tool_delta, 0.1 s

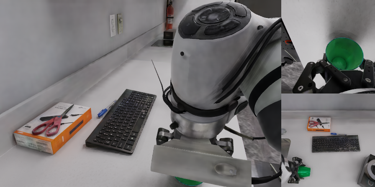R 111 335 357, 11 92 37, -96 1 26, 72. Camera 380, 0 42 91, 100 0 0

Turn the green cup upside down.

R503502507500495500460
